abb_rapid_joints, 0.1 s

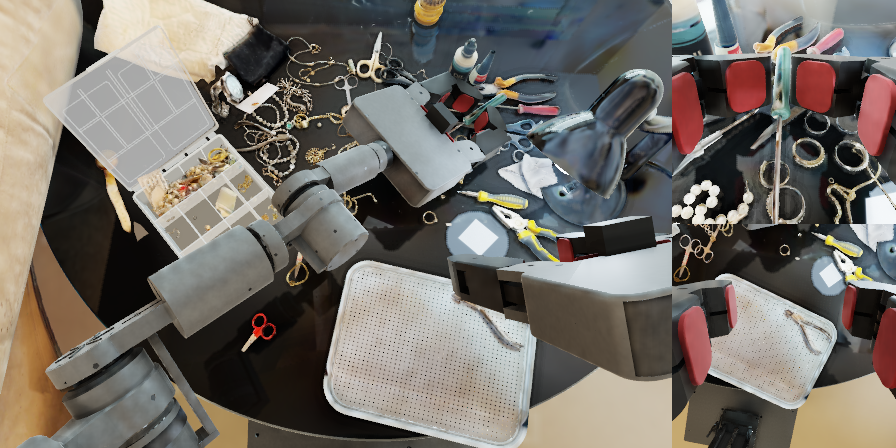R joints 58 90 -12 -96 -50 -74 -103, 363 -127 246, 30 6 -95, 17 -98 -1, 106. L joints -130 -114 150 -33 -28 11 5, 693 -202 25, 53 -73 -44, -82 -57 -5, 2. Camera 253 93 753, 30 -3 -95, -2 -100 3
T_ROB_R: MoveAbsJ [57.5,90.0,-11.6,-96.0,-50.0,-73.8,-102.9], vmax, fine, tool0;
T_ROB_R: g_MoveTo 106.0;
T_ROB_L: MoveAbsJ [-130.0,-113.9,149.7,-33.0,-28.5,10.9,4.9], vmax, fine, tool0;
T_ROB_L: g_MoveTo 1.9;

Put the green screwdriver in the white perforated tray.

T_ROB_L: MoveAbsJ [-129.0,-113.4,148.1,-36.2,-23.9,13.1,2.0], vmax, fine, tool0;
T_ROB_L: g_MoveTo 0.0;
